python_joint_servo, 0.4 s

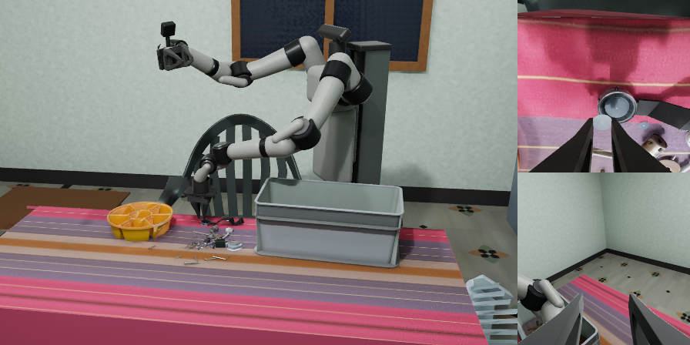R joints -60 16 -14 -75 47 34 -84, 529 43 560, -25 97 3, 96 25 -10, 37. L joints -44 21 -60 -79 -35 17 -73, 499 50 36, 1 -2 -100, -89 46 -2, 15. Camera 922 1757 829, -33 -88 -34, -94 35 0
right.servo_j([-1.044, 0.274, -0.237, -1.305, 0.816, 0.602, -1.464])
right.gripper.move(0.037)
left.servo_j([-0.770, 0.373, -1.040, -1.383, -0.608, 0.305, -1.280])
left.gripper.move(0.015)

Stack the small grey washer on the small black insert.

right.gripper.move(0.038)
left.servo_j([-0.776, 0.389, -1.059, -1.416, -0.602, 0.333, -1.294])
left.gripper.move(0.011)
